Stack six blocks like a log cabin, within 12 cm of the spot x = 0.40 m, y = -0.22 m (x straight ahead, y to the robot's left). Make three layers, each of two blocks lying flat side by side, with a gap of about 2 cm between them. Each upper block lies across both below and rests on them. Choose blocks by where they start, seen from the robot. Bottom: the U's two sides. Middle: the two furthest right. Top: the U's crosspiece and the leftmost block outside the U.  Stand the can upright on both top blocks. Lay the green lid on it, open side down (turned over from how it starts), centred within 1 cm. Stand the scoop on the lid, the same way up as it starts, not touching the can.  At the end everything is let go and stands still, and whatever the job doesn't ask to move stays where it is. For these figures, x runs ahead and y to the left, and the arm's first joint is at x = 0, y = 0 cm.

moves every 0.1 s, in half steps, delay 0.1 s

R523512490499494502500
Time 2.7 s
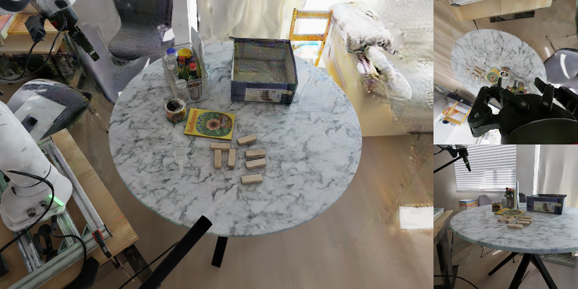C553 R398654455534594500444521580088e323577348

R546526481498488504500
R568538473497482505493
R583544467496478507493
R590546466496478507495
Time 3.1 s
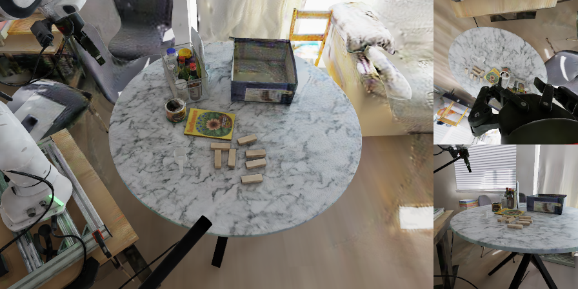C553 R403658453532595501440520577083e324576348

R569532475495482504500
R569532475496482503500
R572532474496480503500
R584538469495478504500
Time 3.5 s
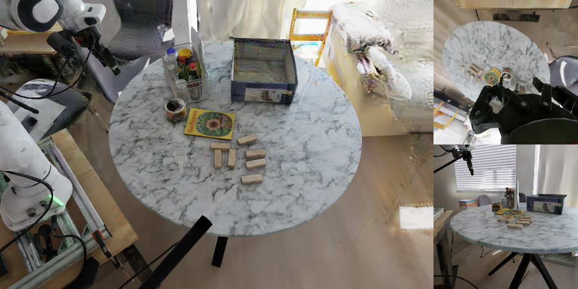C553 R413664449528596502432519571081e329574351

R570530474496482503500
R573532473496482503492
R575536474496480503492
R585540468495478504495
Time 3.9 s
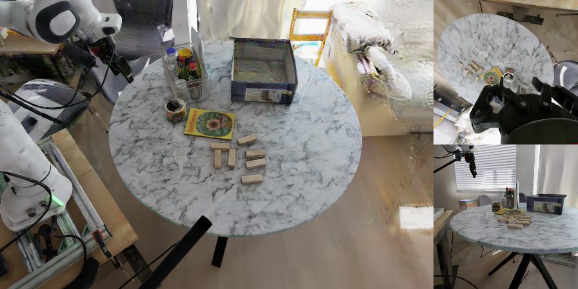C553 R423669445525597503426518565076e334571354

R570532474496482503500
R573534473495482504500
R576534475495480504500
R586536470495476504500
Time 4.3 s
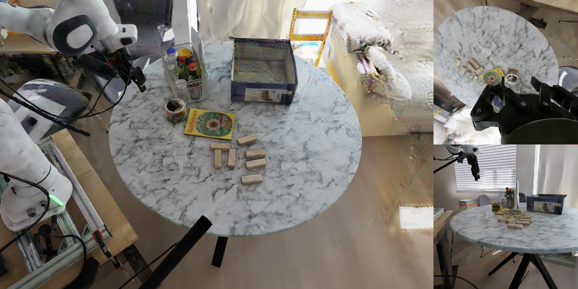C553 R432675440522597504420516558073e340568358

R575526478496482503500
R580530476495482504492
R583532476495480504492
R594536472495478504494
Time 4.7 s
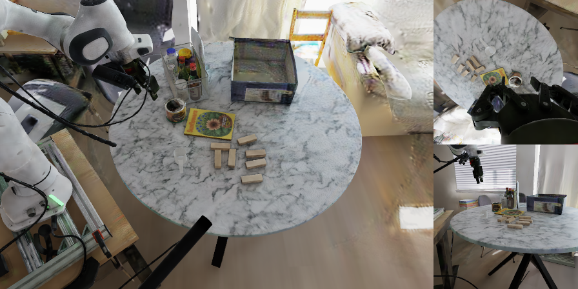C553 R441680436518598504414514550068e348566362

R580528476496482503500
R582530477496482503500
R585532476495480504500
R591536473495478504500
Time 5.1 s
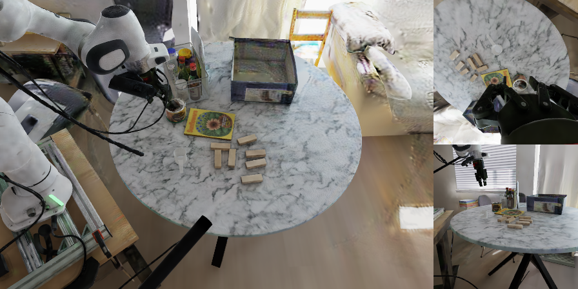C553 R451686432515599504409512540065e358565367

R576530479497482505500
R578532480497482505492
R583536480497480505492
R591538477497478505494
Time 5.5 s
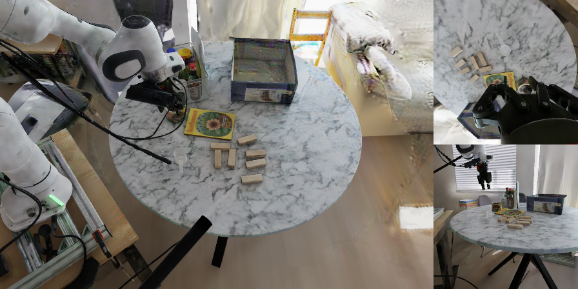C553 R461691427512599503406510531057e367566373

R577530482500484504500
R580534481498484504500
R584536478497482505500
R593540474497480505500
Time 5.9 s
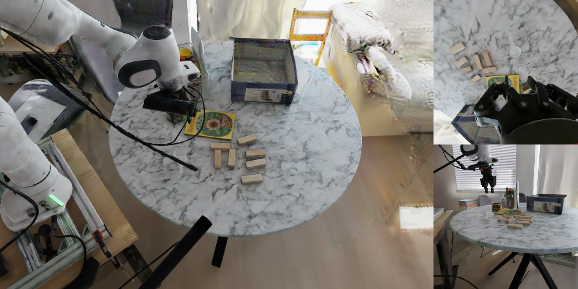C553 R469696424509600503403508524057e375567378

R577532477500484504500
R580536476497482505492
R581538475497480505492
R588542474498478508494
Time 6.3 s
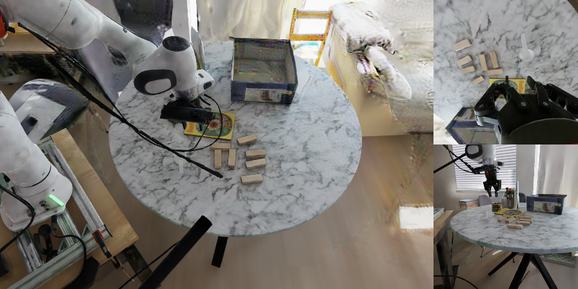C553 R479702420507600502401506515052e384570384

R572532479498484508500
R573536477498484508500
R568538482498484508500
R566536482498484508500
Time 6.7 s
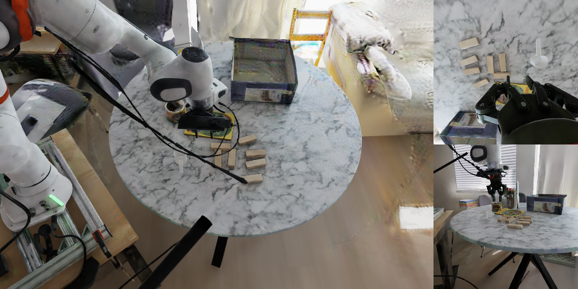C553 R489707416504600501400504507049e393575389

R559534486500486509500
R549526492501488507500
R538524497502490505495
R527522500502494505495
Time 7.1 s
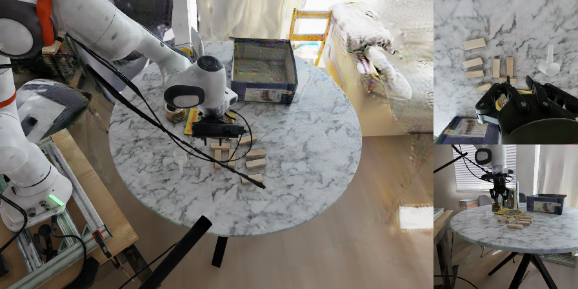C553 R496713413502600499400502500049e400579392

R519520503503496504495
R516516504504496505500
R514514503504496505500
R515514501
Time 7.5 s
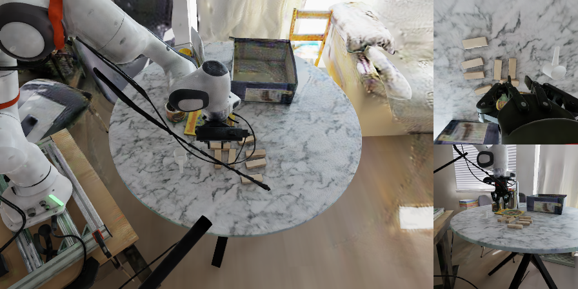C553 R497717412501600498400501498043e403582393

R515514501
R514510503
R514504503
R513498505
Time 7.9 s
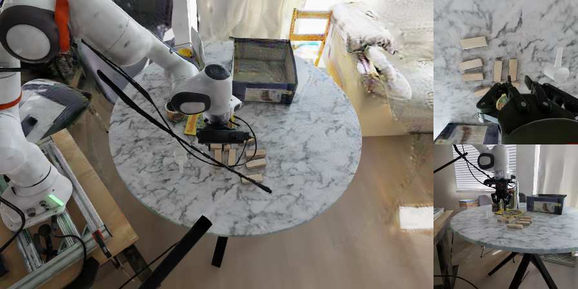C553 R498719412499600498400499497043e405583393

R513496505
R512494504
R511494506
R508496502
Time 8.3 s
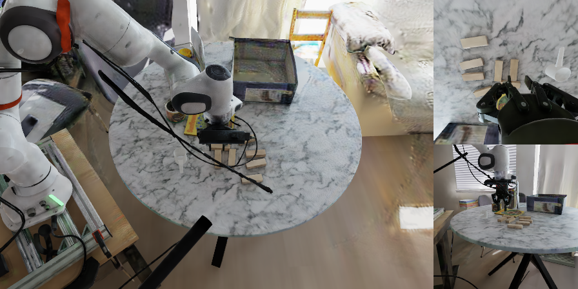C553 R499719412500600499400500497043e406584393

R504498502
hold
hold
hold
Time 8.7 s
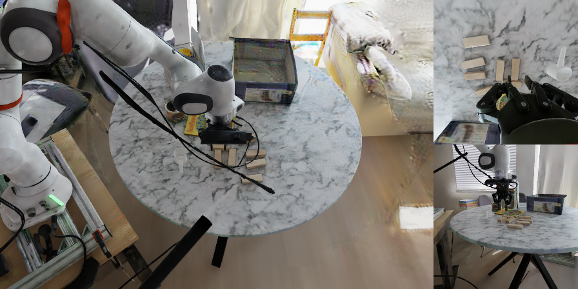C553 R500719412499600500400499497043e406584393

hold
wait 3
R502520492
R505538487
R507546483
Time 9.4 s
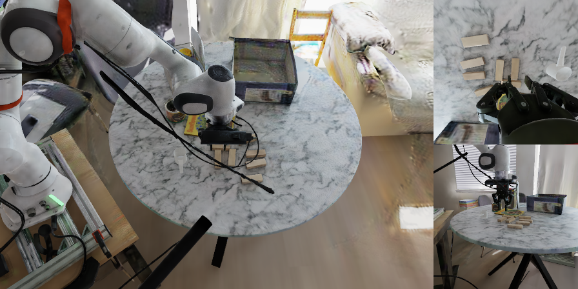C553 R499720412499600500400499497043e407584393

R511550488
R513546496
R513538500
R512530502501498494500
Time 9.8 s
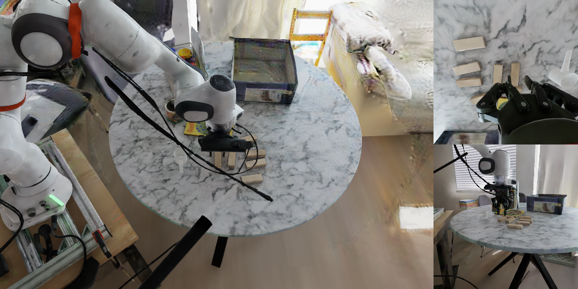C553 R499727410497600500400497497043e410587394

R511524501501498494500
R509522500501498494500
R509520500
R507518499
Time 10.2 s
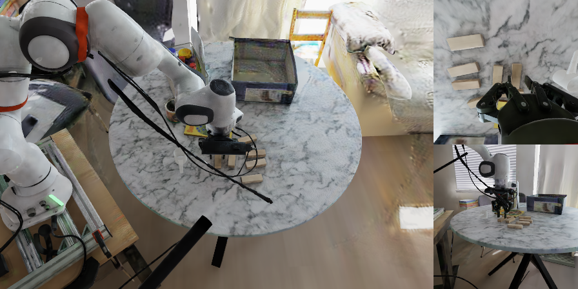C553 R499730410497600500400497496043e412589394

R504516500
R504512500
R505508498
R505504498
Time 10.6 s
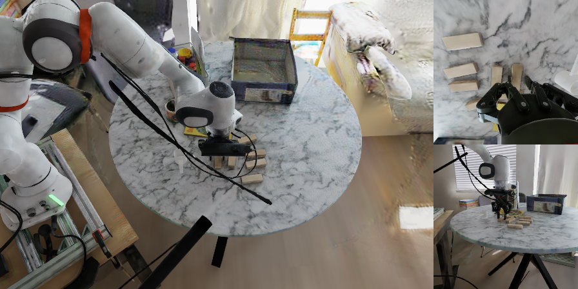C553 R498732410497600500400497496043e413590395

R507502499
R507502499
R507502499
hold
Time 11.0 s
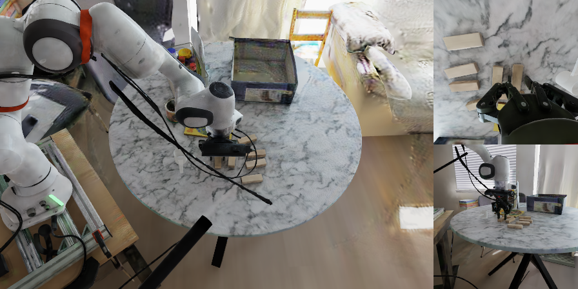C553 R499732410498600500400498496043e413590395

hold
R496502498
R494500499
R496498500
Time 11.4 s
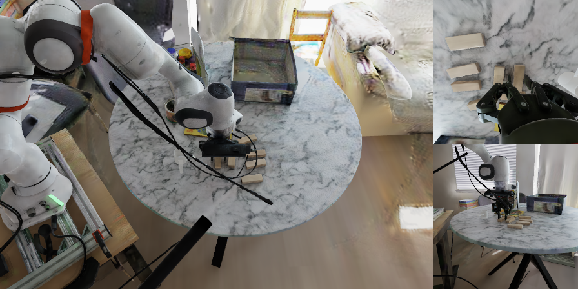C553 R500733410499600500400499496043e413591395

R497496501
R497496501
R498496499
R498496499
R498496499
R498496499
R498496499
R498496499
R498496499
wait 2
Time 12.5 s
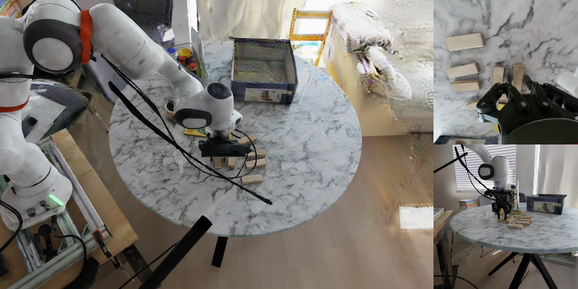C553 R499733410500600500400500496043e413590394

hold
hold
hold
R500500500500500500468
R500500500500500500468
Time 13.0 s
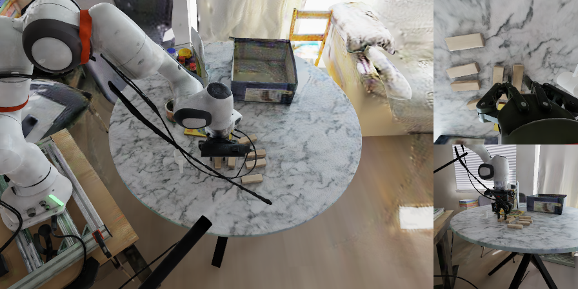C553 R499733410500600500400500496042e413590394

R500500500500500500472
R500500500500500500483
R500500500500500500488
R500500500500500500488
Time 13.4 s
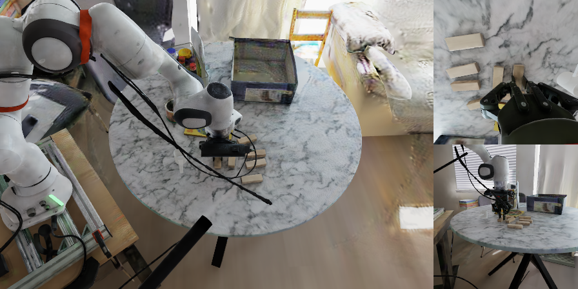C553 R499733410500600500400500496025e412590394

R500500500500500500488
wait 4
R493478492500506500490
R488454485500512500490
R472444463499530502490
R457442444499544502490
R442456429498552504490
R433472422498556504490
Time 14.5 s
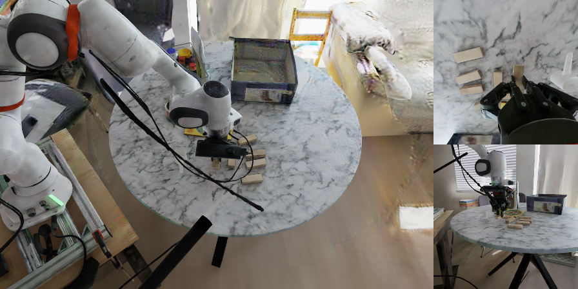C553 R497726405501600501400501509025e408585392

R445486446499542502490
R449496451499542502490
R458500455498540499490
R464502456499538497490
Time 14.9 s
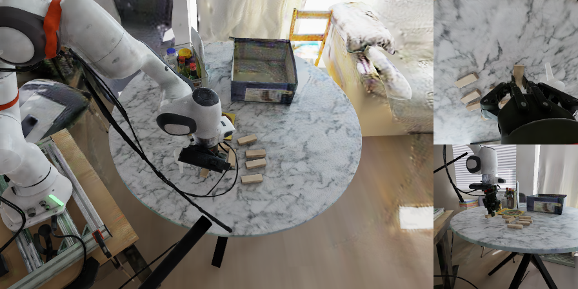C553 R489724394498600500405498530024e403581388

R472512463499532497490
R478518473499528497490
R485520481499522497490
R492520485499518497490
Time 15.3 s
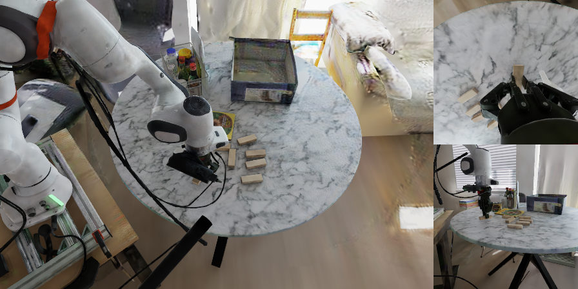C553 R483727388499600501410498544024e402579386

R498518487498514499490
R503518490498512499490
R505520494498508499490
R506524497497508496490
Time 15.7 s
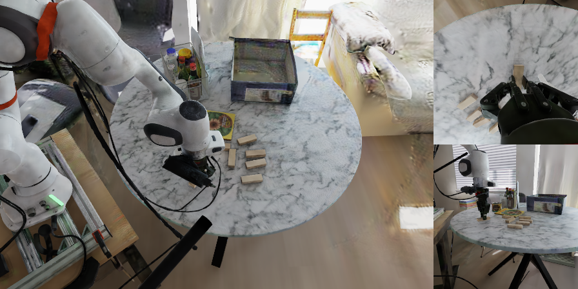C553 R482728387498600501412498548024e402579386

R506524497496506498490
R505526498
R507520499
R511516501
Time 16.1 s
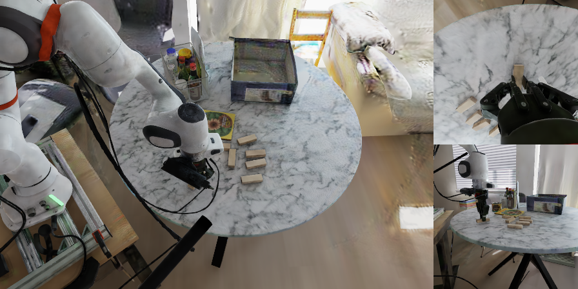C553 R481730386498600501412498548024e403580387

R511512501
R512510502
R512510502
R512510502
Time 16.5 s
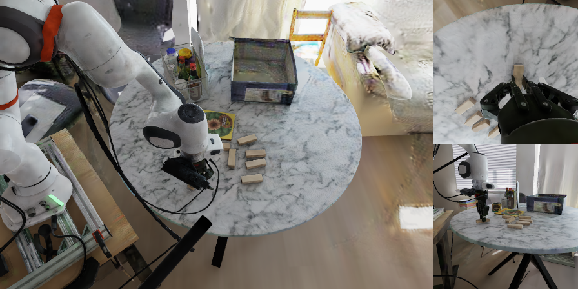C553 R481731386499600500413499548024e403580387

R511508501
R511506501
R509504500
R509502500
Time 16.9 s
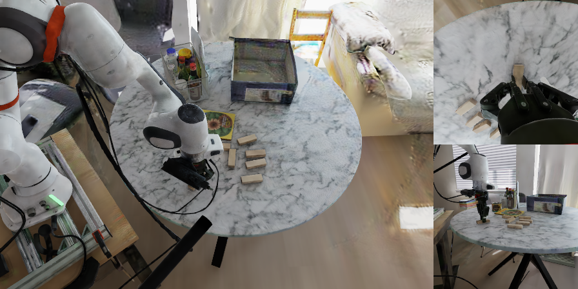C553 R481732387499600500413499550024e404581388

R504500500
hold
hold
hold
